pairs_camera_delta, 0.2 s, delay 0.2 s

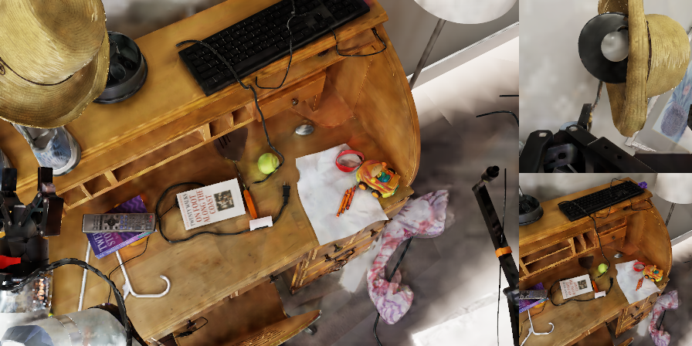R -364 -10 806, 1 -100 5, 85 -2 -53, 84. Camera 1403, 0 -40 -91

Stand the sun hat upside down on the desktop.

position x=+1 y=+2 z=-4 rotation rx=+0.2 ry=+1.2 rz=-1.2
